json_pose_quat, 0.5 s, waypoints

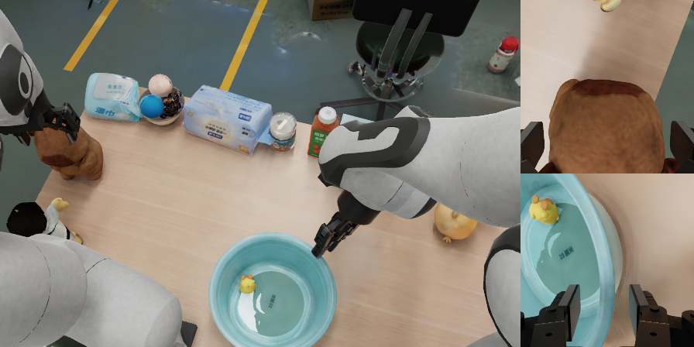R 253 -49 118, -39 31 -87, 69 -52 -50, 34. L 307 550 185, -1 2 -100, -35 94 2, 85. Camera -109 -14 968, 49 13 -86, 26 -97 0
{"right": {"position": [0.253, -0.049, 0.118], "rotation": [0.233, -0.865, -0.430, 0.112], "gripper": 0.034}, "left": {"position": [0.307, 0.550, 0.185], "rotation": [0.004, 0.178, -0.984, -0.012], "gripper": 0.085}}

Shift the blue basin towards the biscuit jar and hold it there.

{"right": {"position": [0.244, -0.042, 0.092], "rotation": [0.224, -0.867, -0.431, 0.110]}, "left": {"position": [0.313, 0.515, 0.242], "rotation": [-0.001, 0.269, -0.963, 0.002]}}
